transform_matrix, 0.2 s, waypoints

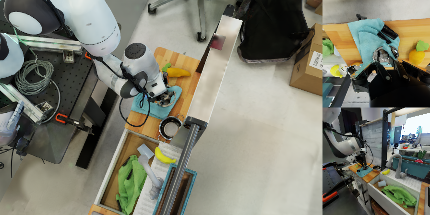R 580 137 33, 30 -3 -95, 1 100 -3, 37. Camera 704 -201 1215, -9 23 -97, 93 38 0
matrix: -0.955 0.011 0.298 0.580 0.002 1.000 -0.030 0.137 -0.298 -0.029 -0.954 0.033; gripper: 0.037

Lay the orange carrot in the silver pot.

matrix: -0.955 0.006 0.297 0.580 -0.003 1.000 -0.030 0.138 -0.297 -0.029 -0.954 0.055; gripper: 0.058
